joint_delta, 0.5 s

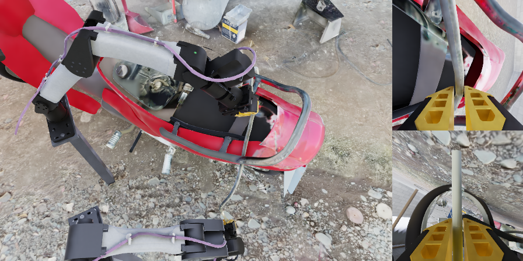R joints -21 207 113 41 -42 107, 429 -274 193, 66 46 -59, -74 52 -42, 10. L joints -34 137 122 -33 -8 -83, 531 -105 724, 64 -27 -72, 54 -51 67, 10. Camera 202 -413 1292, 24 48 -85, 90 -45 0

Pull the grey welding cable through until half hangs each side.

R501487499500490495490 L498500500508500501490
